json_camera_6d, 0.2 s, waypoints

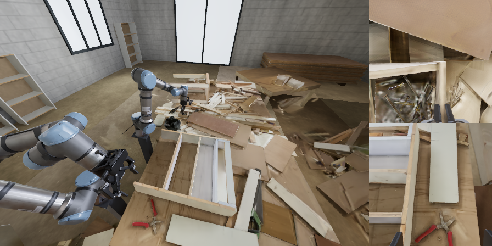R -210 247 508, 47 72 50, -18 64 -75, 87. L -18 -104 1451, -6 88 47, -21 45 -87, 8. Camera 929, 0 -77 -64
{"right": {"position": [-0.210, 0.247, 0.508], "rotation": [0.862, -0.267, -0.430, -0.176, 0.638, -0.749], "gripper": 0.087}, "left": {"position": [-0.018, -0.104, 1.451], "rotation": [0.975, 0.150, -0.164, -0.215, 0.450, -0.867], "gripper": 0.008}}

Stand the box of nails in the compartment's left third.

{"right": {"position": [-0.210, 0.247, 0.508], "rotation": [0.862, -0.267, -0.430, -0.176, 0.638, -0.749], "gripper": 0.087}, "left": {"position": [-0.021, -0.123, 1.441], "rotation": [0.975, 0.150, -0.164, -0.215, 0.450, -0.867], "gripper": 0.000}}
